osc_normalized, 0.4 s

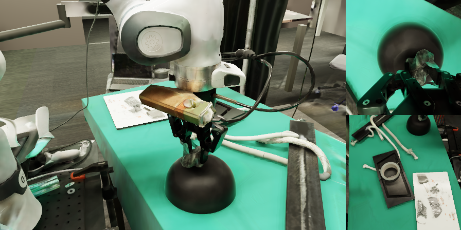R 426 -29 110, 1 -5 -100, -59 81 -5, 36. Camera 260 -487 493, 21 84 -50, 97 -24 0

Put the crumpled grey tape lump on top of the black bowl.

[0.003, -0.004, -0.004, -0.002, -0.001, -0.003, 1.00]
